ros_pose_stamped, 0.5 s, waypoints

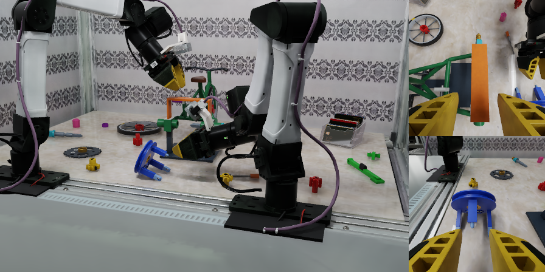R 133 -38 74, -6 95 -32, 100 6 0, 30. L 291 24 201, 4 -65 -76, -100 -6 0, 42. Camera -865 -412 398, 92 29 -27, 30 -95 1
right_pose: {position: {x: 0.1328, y: -0.0375, z: 0.0744}, orientation: {x: -0.558, y: -0.590, z: -0.398, w: 0.426}}
right_gripper: {position: 0.0296}
left_pose: {position: {x: 0.2906, y: 0.0241, z: 0.2009}, orientation: {x: 0.683, y: -0.643, z: 0.251, w: 0.237}}
left_gripper: {position: 0.0417}

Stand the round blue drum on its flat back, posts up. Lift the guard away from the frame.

right_pose: {position: {x: 0.1290, y: -0.0148, z: 0.0688}, orientation: {x: -0.559, y: -0.585, z: -0.410, w: 0.420}}
right_gripper: {position: 0.0293}
left_pose: {position: {x: 0.2913, y: 0.0055, z: 0.1800}, orientation: {x: 0.685, y: -0.638, z: 0.257, w: 0.238}}
